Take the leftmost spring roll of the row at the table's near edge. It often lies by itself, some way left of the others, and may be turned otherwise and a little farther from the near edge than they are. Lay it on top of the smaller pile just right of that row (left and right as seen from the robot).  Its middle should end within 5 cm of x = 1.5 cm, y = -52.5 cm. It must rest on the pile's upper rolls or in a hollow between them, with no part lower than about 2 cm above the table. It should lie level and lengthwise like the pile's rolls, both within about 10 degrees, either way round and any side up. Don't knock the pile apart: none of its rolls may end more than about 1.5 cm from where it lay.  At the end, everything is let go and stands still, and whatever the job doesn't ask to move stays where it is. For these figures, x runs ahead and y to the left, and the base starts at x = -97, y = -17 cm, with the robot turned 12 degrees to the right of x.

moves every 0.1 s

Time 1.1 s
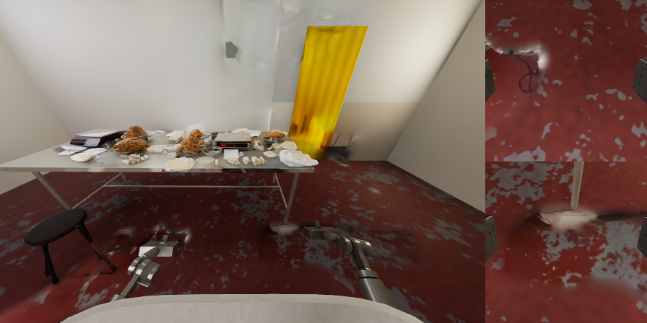C530 R610708390502568573600498499093e612663254 L388718374496569572600505501094e387665238 E500530

L493489498498498499460 B500500501
R499498502 L487473499498495499460
R499498502 L480462498496493498475
L475454496495492497491
L474451497495491497500
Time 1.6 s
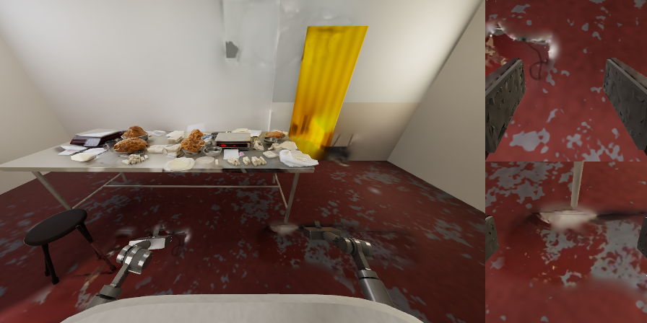C530 R610708389502569573600498499093e612663253 L378703371491576564599502513052e384664245 E500530

L474452496495491497500
L474451496495491497500
L474451496495491497500
L474451496495492497500
L473451497495492497500
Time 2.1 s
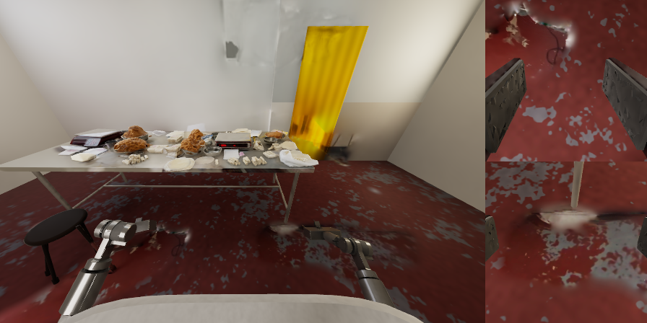C530 R610708390502568573600498499093e612663254 L364679367485584552596499529052e378659264 E500530

L473452496494491497500e514483554
L474451497495490497500
L476450498496491497500
L475451496495491497500
L474450496495491497500
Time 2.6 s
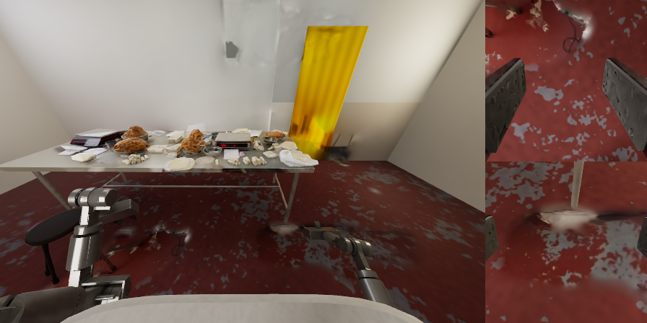C530 R610708390502568573600498499093e612663254 L350654363483591539589498545052e376645290 E500530

L474450496495491497500e489460547
L473451496495491497500e490457544
L474452496495491497500
L474451496495491497500
L474452496495491497500
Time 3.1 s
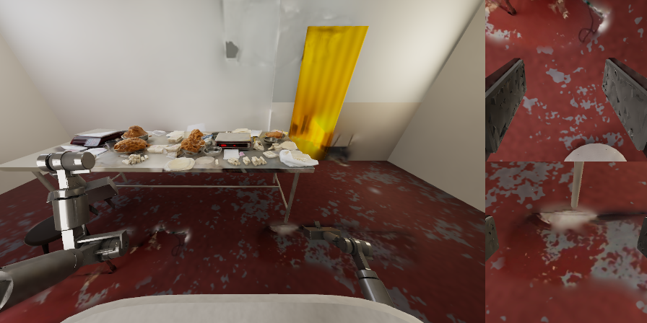C530 R610708390502568573600498499093e612663254 L336630360483596524580499560051e367623310 E500530

L478459497496493498500
L483467497497495499500
L491482500500497499500
L498495502
L501499502
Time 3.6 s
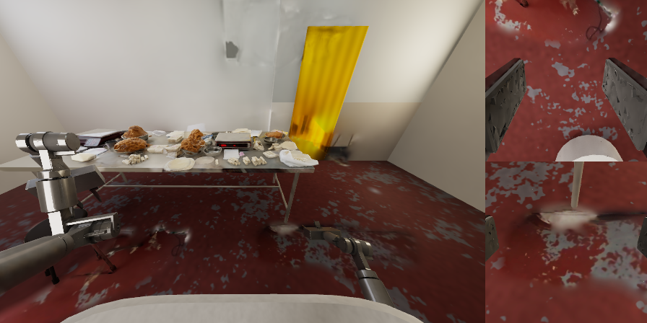C530 R610708390502568573600498499093e612663254 L329619358483597519575500566051e361611316 E500530

L500499502
L500498502
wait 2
B505499496
B509498491
B514496487
B517495486
B518494484
B518494484
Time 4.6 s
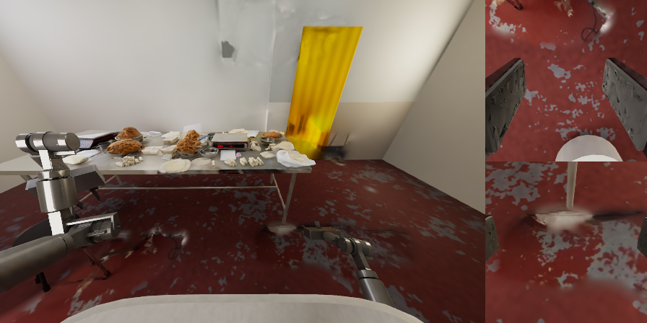C530 R610708390502568573600498499093e612663254 L329619358483597519575500566051e361611315 E500530

B518495484
B518495484
B519495483
B519494483
B519494483
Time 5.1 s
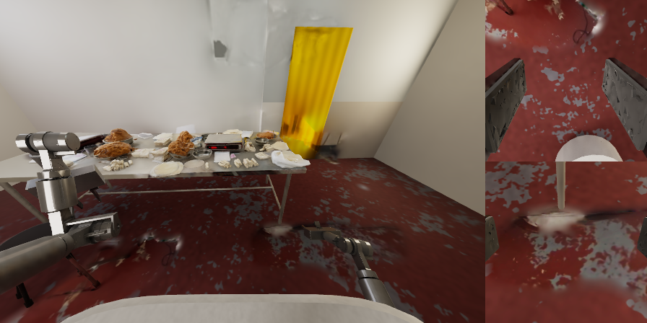C530 R610708390502568573600498499093e612663254 L329619358483597519575500566051e361611315 E500530

B518494483
B518495484
B518495484
B518495484
B518495484
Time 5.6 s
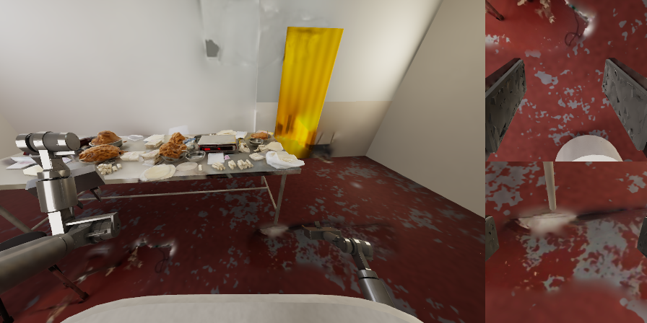C530 R610708390502568573600498499093e612663254 L329619358483597519575500566051e361611315 E500530

B518494483
B518494483
B519494483
B519495483
B519495484
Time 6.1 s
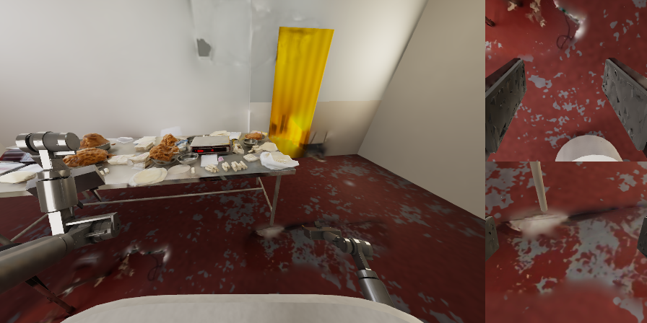C530 R610708390502568573600498499093e612663254 L329619358483597519575500566051e361611315 E500530

B518495484
B518494484
B518494484
B518494483
B519495483
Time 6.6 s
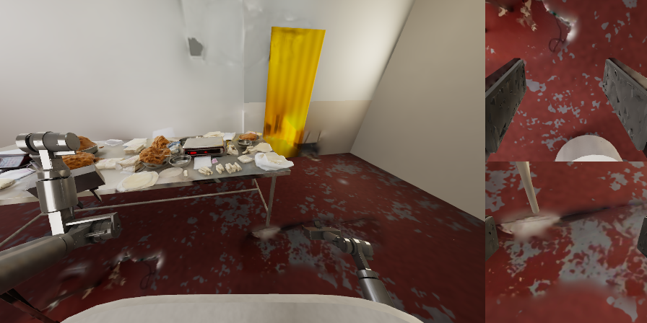C530 R610708390502568573600498499093e612663254 L329619358483597519575500566051e361611315 E500530

B519495483
B518495483
B518495484
B518495484
B518495484
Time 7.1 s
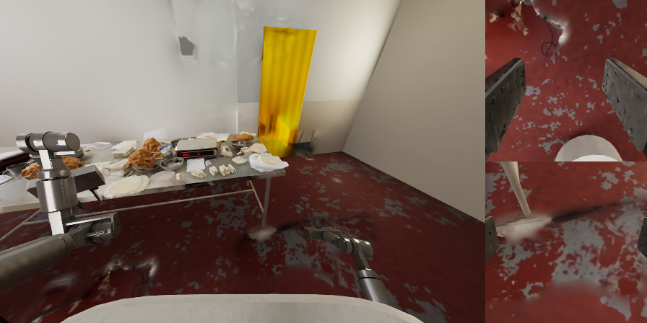C530 R610708390502568573600498499093e612663254 L329619358483597519575500566051e361611315 E500530

B519494484
B519494483
B519494483
B518495483
B518495483
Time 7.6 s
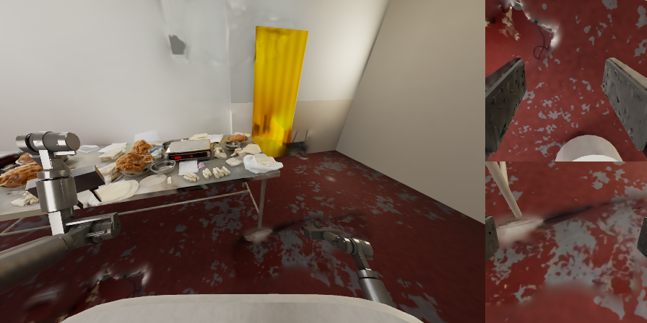C530 R610708390502568573600498499093e612663254 L329619358483597519575500566051e361611315 E500530

B518495483
B518495484
B518495484
B518495484
B519494484
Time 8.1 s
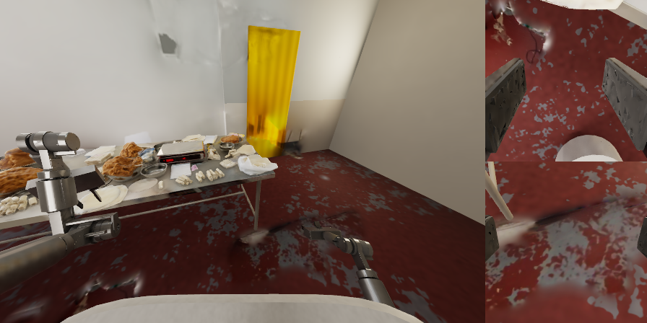C530 R610708390502568573600498499093e612663254 L329619358483597519575500566051e361611315 E500530

B519494483
B519494483
B519495483
B518495483
B518495483
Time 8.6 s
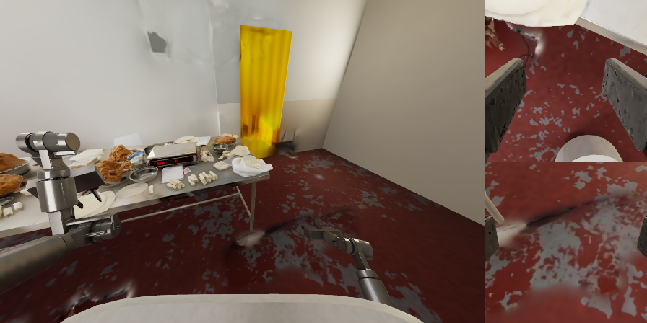C530 R610708390502568573600498499093e612663254 L329619358483597519575500566051e361611315 E500530

B518495484
B518495484
B519495484
B519495484
B519495483
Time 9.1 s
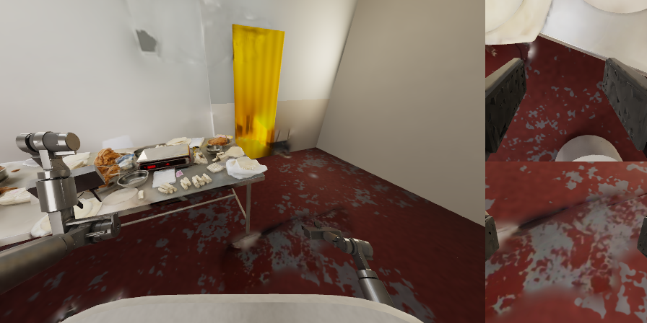C530 R610708390502568573600498499093e612663254 L329619358483597519575500566051e361611315 E500530

B518495483
B518494483
B518494483
B518495484
B519495484
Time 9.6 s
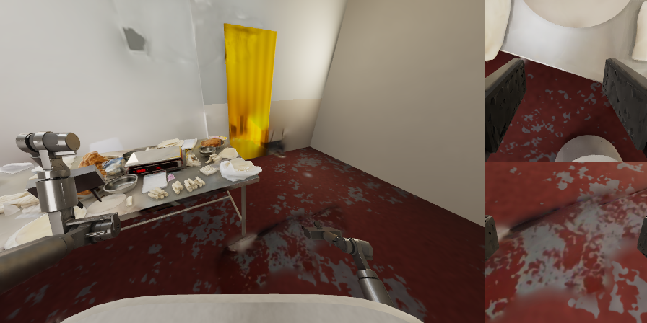C530 R610708390502568573600498499093e612663254 L329619358483597519575500566051e361611315 E500530

B519495484
B519495484
B519495483
B518495483
B518495483
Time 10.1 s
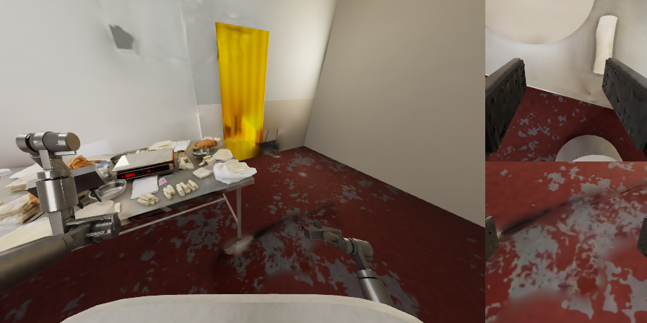C530 R610708390502568573600498499093e612663254 L329619358483597519575500566051e361611315 E500530

B518495483
B518495483
B514496488
B509497493
hold
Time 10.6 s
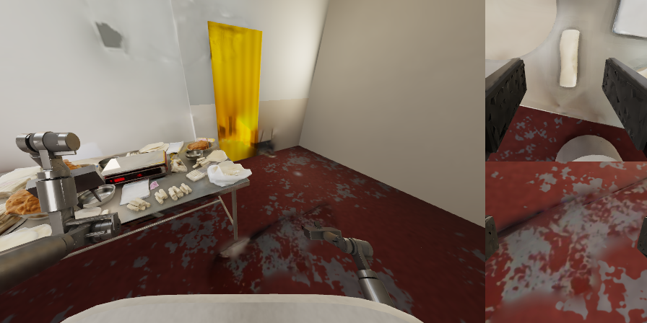C530 R610708390502568573600498499093e612663254 L329619358483597519575500566051e361611315 E500530

hold
hold
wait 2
L499506501498501499500e498501499
L497520505493502496500e495501497
L495536507489502492500e491502495
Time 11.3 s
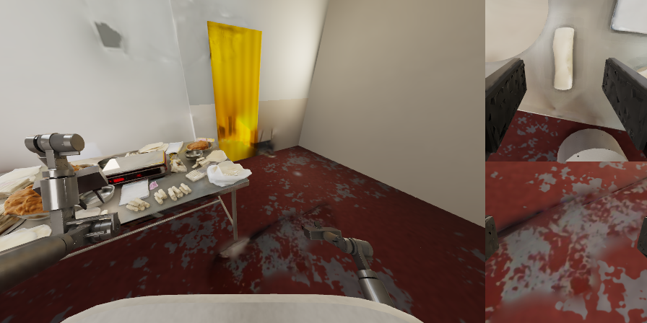C530 R610708390502568573600498499093e612663254 L329625360488598513577501564051e360611315 E500530

L496545505488502490500e490502493
L498542502489501490500e491502494
L499528500493500493500e493500496
L499511499497500497500e497500498
L500502499
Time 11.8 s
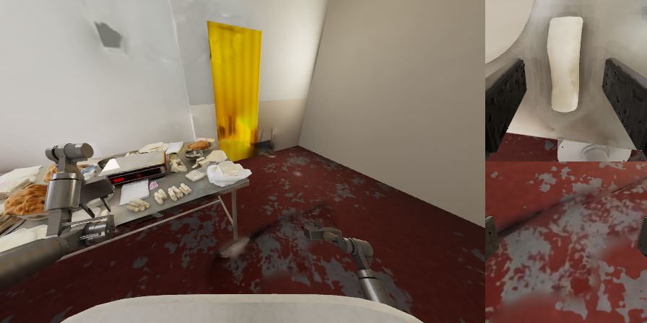C530 R610708390502568573600498499093e612663254 L328639361500600499578500563051e357612313 E500530

hold
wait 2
L500506500e500504498
L499516500e501511494
L499518499e502512493
L500510499e501507496
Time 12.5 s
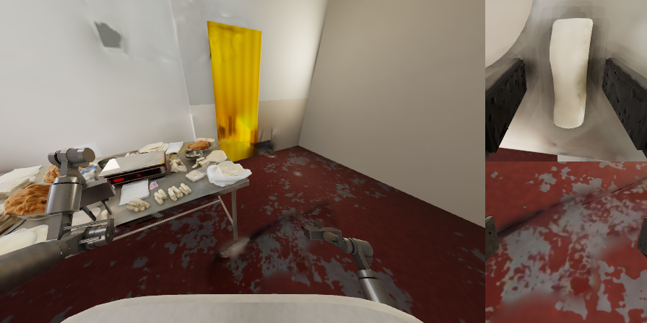C530 R610708390502568573600498499093e612663254 L328644360500600499577500563051e357614311 E500530

L500502500
hold
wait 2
L501502501
L503503502
L502502501
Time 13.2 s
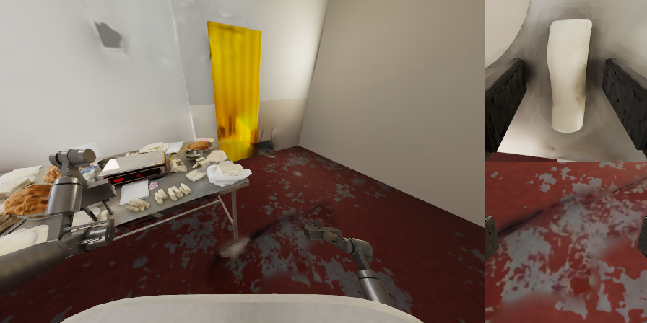C530 R610708390502568573600498499093e612663254 L328645361500600500577500563051e357615311 E500530

L501501500
L501500500500501500495
L500500500500501500495
L500500500500500500494
L500500500500500500494
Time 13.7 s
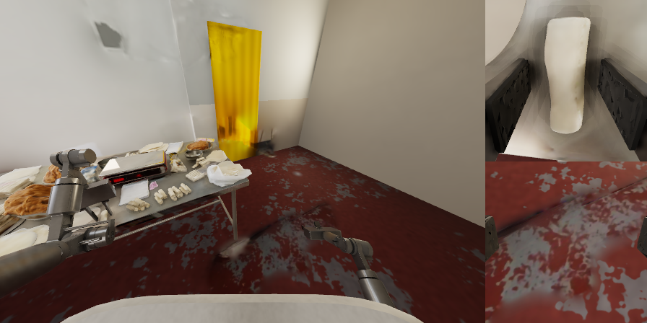C530 R610708390502568573600498499093e612663254 L328645361501600499578500563045e357615311 E500530

L500500500500500500494
L500500500500500500494
L500500500500500500494
L500500500500500500494
L500500500500500500494
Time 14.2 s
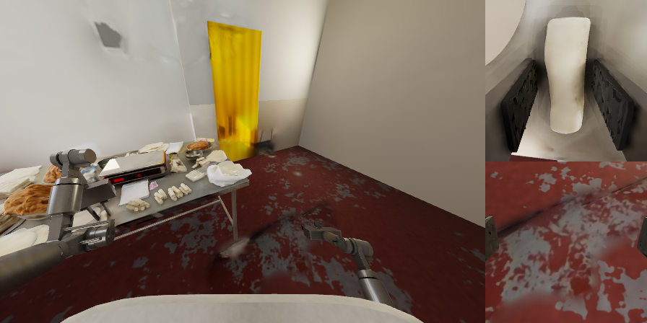C530 R610708390502568573600498499093e612663254 L328645361501600499578500563035e357615311 E500530

L500500500500500500494
L500500500500500500494
L500500500500500500494
L500500501500500500494
L500500500500500500494
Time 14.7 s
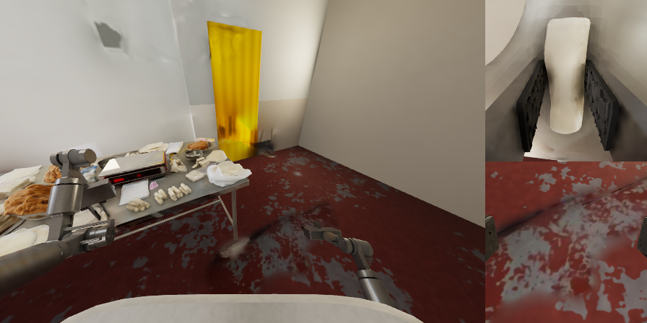C530 R610708390502568573600498499093e612663254 L328645361501600499578500563025e357615311 E500530

L500500500500500500494
L500500500500500500494
L500500500500500500494
L500500500500500500494
L500500500500500500495
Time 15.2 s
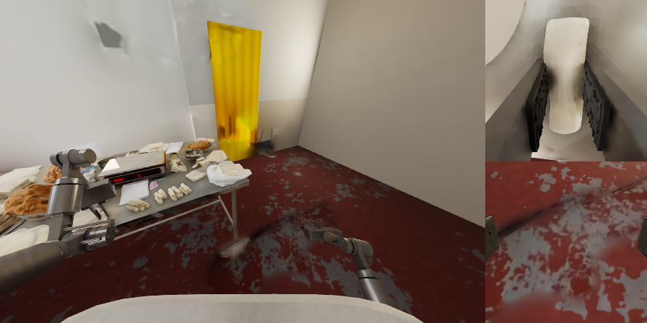C530 R610708390502568573600498499093e612663254 L328645361501600500578500563021e357614311 E500530

L500500500500500500495
L500488500500500500507
L500476500
L503461502500497501500
L507450504500493501500
L517452510501491500500
